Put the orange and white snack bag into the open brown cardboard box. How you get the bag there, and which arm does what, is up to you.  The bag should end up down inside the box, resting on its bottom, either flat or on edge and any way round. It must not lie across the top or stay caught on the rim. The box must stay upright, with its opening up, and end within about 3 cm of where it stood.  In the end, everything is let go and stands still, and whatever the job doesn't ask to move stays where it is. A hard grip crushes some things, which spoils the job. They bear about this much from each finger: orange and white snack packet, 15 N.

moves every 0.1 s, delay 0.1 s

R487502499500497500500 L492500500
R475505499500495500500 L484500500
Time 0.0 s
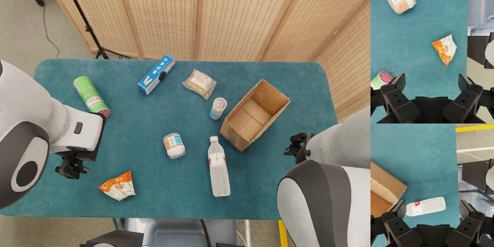C569 R565632267501600499487499401085e551547150 L440634280499600498489498401085e427548164

R461508498500494500500 L476500500
R451511497500494501500 L471500500
R447514495500494501500 L469500499
R461513495500496501500 L476500499
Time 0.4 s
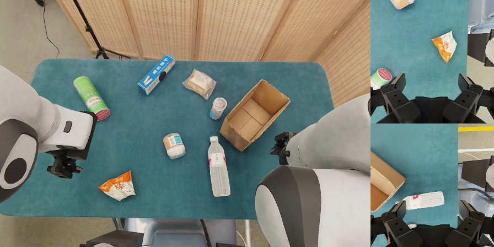C569 R555632267502600499494499400085e552547149 L435634281500600498490498400085e428548164

R462514496501497501500 L476500498
R461514497501497502500 L476500498
R455516497501496502500 L472500498
R464514497500497501500 L477499498
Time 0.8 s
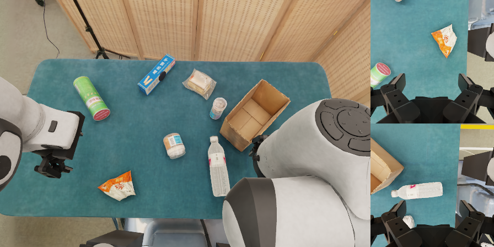C569 R543634266502600499499499400085e553547149 L429634281500600498491498400085e428548164

R462516497500497501500 L476499498
R459517498499497502500 L475499499
R454519498499496502500 L473499499
R463517498499497502500 L477500499
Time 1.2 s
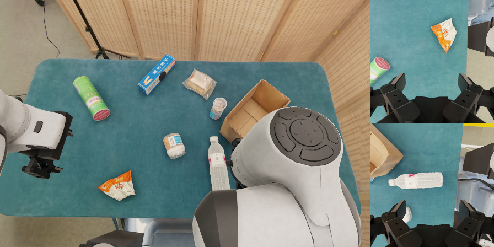C569 R532637265502600500503500400085e553547150 L422634281500600498491498400085e428548164

R461517499499497501500 L477500499
R459517499499497502500 L475500499
R453517499499496502500 L472500500
R461514500499497501500 L477501500
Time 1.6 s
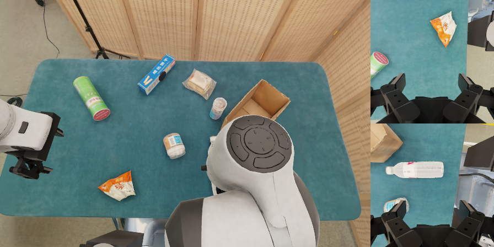C569 R521640265502600501508500400085e553546153 L416634280500600499491498400085e428548164

R459514500499497501500 L476501501
R456515501498497502500 L475502501
R451516501498496502500 L471502502
R460514501498497502500 L476502502
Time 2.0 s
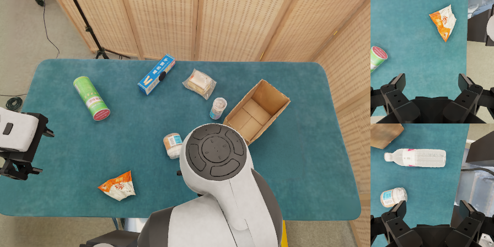C569 R510643264502600502512501401085e553544157 L410634280500600499491499400085e428548164

R458515500498497502500 L483503503
R456517500498496502500 L490503503
R451518500498496502500 L493503503
R459516500498497502500 L494503503
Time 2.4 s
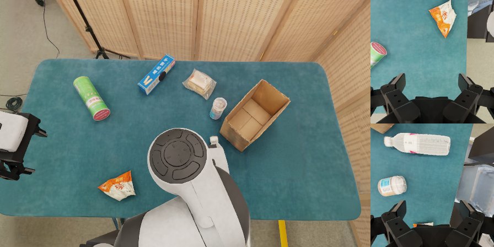C569 R499647264502600502517502401085e551542164 L407634280500600499491499400085e428547164

R457517499497497502500 L494503503
R456518500497497502500 L495502502
R452520500498496502500 L496502502
R460517500498497501500 L497501501
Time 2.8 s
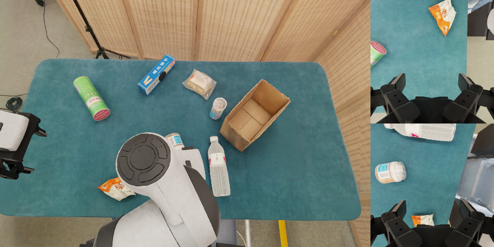C569 R488650263501600502521501402085e548541171 L406634280499600498490498401085e428547165

R460519500498496501500
R459520501498496500500
R456522502499495500500
R464519502499496499500
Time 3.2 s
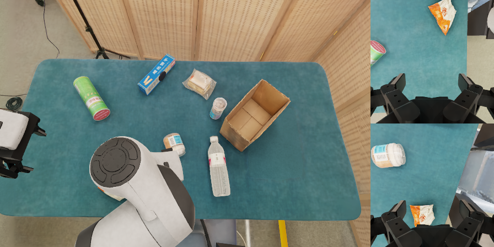C569 R476654262500600501524501403085e545540179 L405634281499600498489498401085e428546166

R462522502499496500500
R461524503499495500500
R456527503500495500500
R464523502499496500500
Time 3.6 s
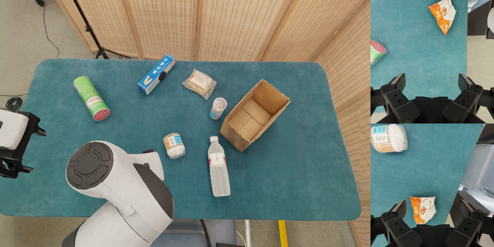C569 R466659262500600501529501404085e542541189 L405634281499600498489498401085e428546166

R462526501499496500500
R461528501499495500500
R458531501499495500500
R465527500499496500500
